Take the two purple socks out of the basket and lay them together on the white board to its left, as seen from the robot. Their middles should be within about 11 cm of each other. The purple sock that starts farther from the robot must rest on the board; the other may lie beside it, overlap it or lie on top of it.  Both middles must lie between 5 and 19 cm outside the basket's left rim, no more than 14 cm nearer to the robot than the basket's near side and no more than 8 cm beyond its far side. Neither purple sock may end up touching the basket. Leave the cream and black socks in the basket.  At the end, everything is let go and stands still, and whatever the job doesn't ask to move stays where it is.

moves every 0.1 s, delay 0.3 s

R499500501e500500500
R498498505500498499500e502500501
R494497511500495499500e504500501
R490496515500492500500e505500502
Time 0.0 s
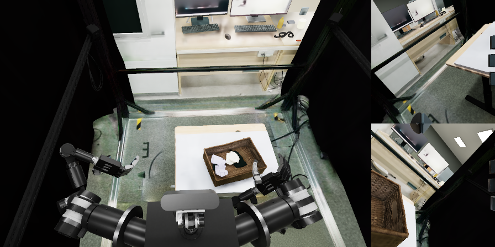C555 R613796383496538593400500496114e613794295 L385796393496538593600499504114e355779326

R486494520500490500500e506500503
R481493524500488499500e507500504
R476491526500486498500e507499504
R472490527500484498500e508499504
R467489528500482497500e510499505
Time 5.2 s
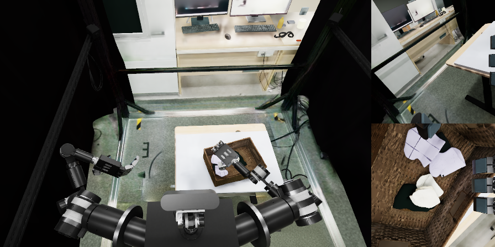C555 R557837405533594504497505400061e641786310 L385796393496538593600499504114e355779326

R501508503504499499500
R500508501
R500512500
R500515500
R500514500
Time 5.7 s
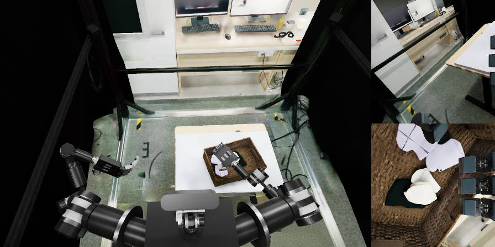C555 R558843408535593513499514401047e637788307 L385796393496538593600499504114e355779326

R500514500
R500514500
R500514500
R500511500
R499511500
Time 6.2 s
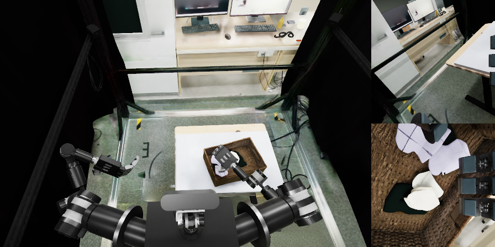C555 R558850408535593513499514401047e634789306 L385796393496538593600499504114e355779326

R499513501
R500514500
R500514500
R500514500
R499514501
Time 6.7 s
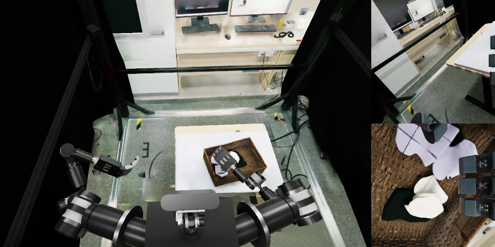C555 R559858408535593513499514401047e630790306 L385796393496538593600499504114e355779326

R499513501
R500511500
R500509500
R499507500
R499506500
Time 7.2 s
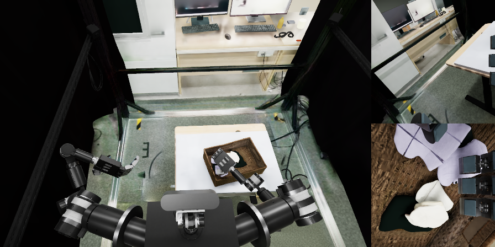C555 R559865408535593513499514401047e626791306 L385796393496538593600499504114e355779326

R500507500
R501505500500500500494
R501503499500500500494
R501503498500500500491
R501503498500500500489
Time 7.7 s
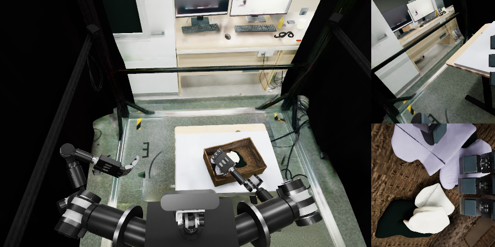C555 R558867408534593513499515401040e624792307 L385796393496538593600499504114e355779326

R501503498500501500492
R501504498500500500489
R501505498500500500493
R501505498500500500489
R501504498
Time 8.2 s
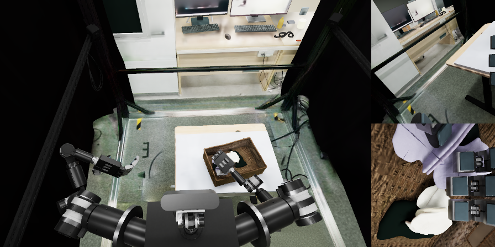C555 R559869408534593514498515401022e623792307 L385796393496538593600499504114e355779326

hold
R500495500
R500489500
R501487499
R501486499
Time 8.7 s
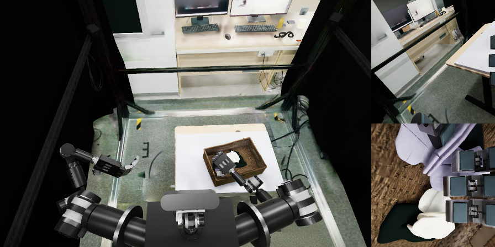C555 R559869407534593513498515401011e623792306 L385796393496538593600499504114e355779326

R501486499
R500487500
R501489500
R500489500
R500487500
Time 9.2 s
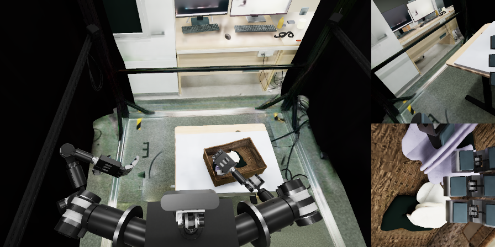C555 R559862407535593514499515401011e627791305 L385796393496538593600499504114e355779326

R500486500
R501486499
R501486499
R501486500
R500489500
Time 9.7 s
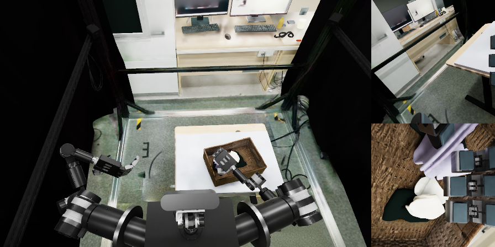C555 R559856407535593514499515401011e631790304 L385796393496538593600499504114e355779326

R500489500
R500487500
R500486500
R501486500
R501486500
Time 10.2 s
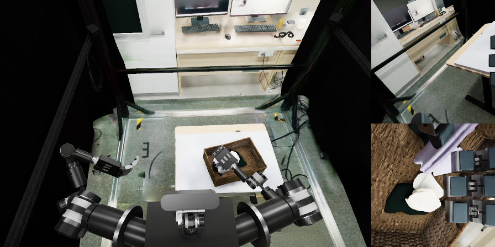C555 R559848407535593514498515401011e635789304 L385796393496538593600499504114e355779326

R500486500
R500489499
R501489499
R500487500
R500486500
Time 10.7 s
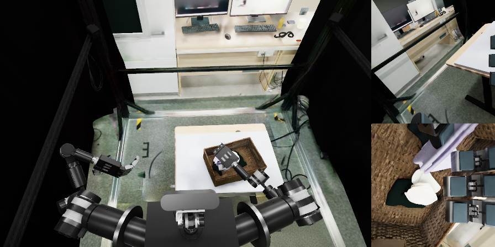C555 R559841407535593514499515401011e638787305 L385796393496538593600499504114e355779326

R500486500
R500486500
R501486500
R501488500
R499489501
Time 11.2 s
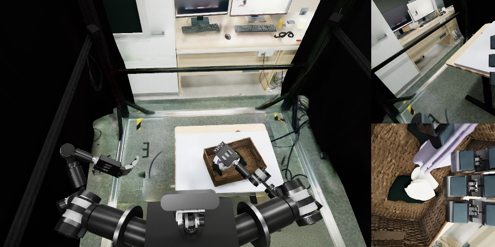C555 R559834407535593513498515401011e641786306 L385796393496538593600499504114e355779326

R497488501
R496486501
R496486500
R496486500
R496486501
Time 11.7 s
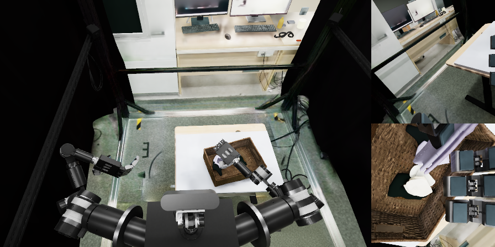C555 R558828407535593513498515401011e642785309 L385796393496538593600499504114e355779326

R498492501
R500498500
R500500500
hold
hold
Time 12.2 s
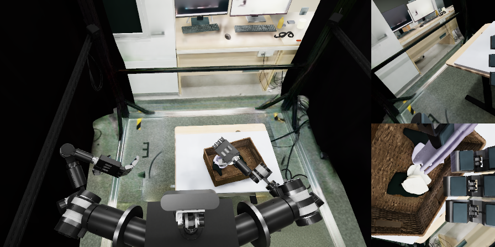C555 R556822407535593513498515401011e641786310 L385796393496538593600499504114e355779326

R496501499e495502499
R485504495499500501500e484508495
R470507490498501502500e468515490
R456509484497501503500e454518484
R446510478496501503500e443518478
R439509472494500503500e435514473
R436506469493500503500e432508470
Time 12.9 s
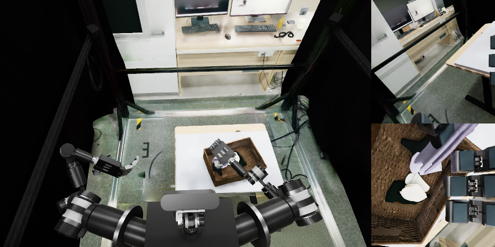C555 R546825403533594511498513401011e630789305 L385796393496538593600499504114e355779326

R435503465492500504500e433501470
R441499465493499503500e439494470
R448496469493498503500e448490474
R459495475494498503500e460490480
R475496484496499502500e476493488
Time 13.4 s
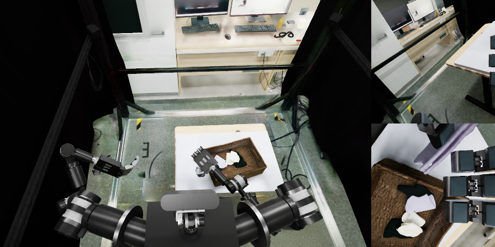C555 R515828386530595501498502400011e601793292 L385796393496538593600499504114e355779326

R490498493e491497495
R498500499
hold
hold
hold
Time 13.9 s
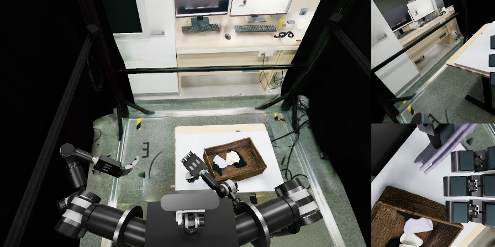C555 R504826379528596496500496400011e587790285 L385796393496538593600499504114e355779326

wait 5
R500506500
R500511500
R500514500
R500514500
R500514500
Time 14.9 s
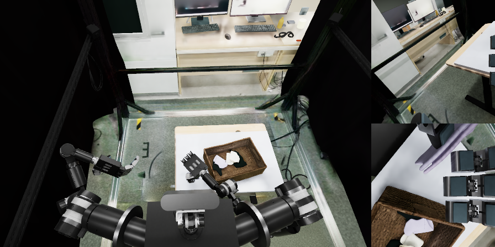C555 R504829379528596495500495400011e587790285 L385796393496538593600499504114e355779326

R500514500
R500512500
R500512500
R500513500
R500514501
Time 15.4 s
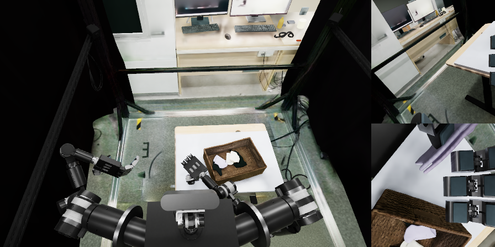C555 R504836379528596495499495400011e589790286 L385796393496538593600499504114e355779326

R500514501
R500514500
R500514500
R500512500
R500511500
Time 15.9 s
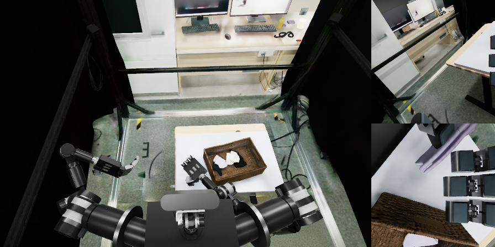C555 R504843379528596495499495400011e590791287 L385796393496538593600499504114e355779326

R500513500
R500514501
R500514501
R500514501
R500514500
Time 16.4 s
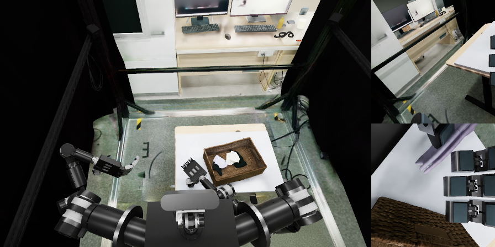C555 R504850379528596495499495400011e590791288 L385796393496538593600499504114e355779326

R500511500
R502509505
R503509509
R503509511
R503509511
